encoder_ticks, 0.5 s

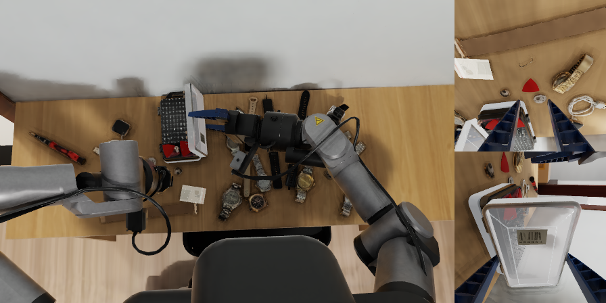R joints -36 -29 35 -67 59 -46 -99, 444 56 82, 24 94 -25, -1 26 97, 93. L joints -81 69 -92 -128 -117 -63 10, 323 179 59, 17 -2 -98, 11 99 0, 39. Camera 132 8 1050, 23 -1 -97, -5 -100 0
1635,1718,2451,1283,2719,1524,927,93,1127,2831,1005,594,721,1326,2159,39

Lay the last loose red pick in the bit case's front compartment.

1635,1718,2451,1283,2719,1524,927,83,1128,2782,1059,725,875,1280,2296,40
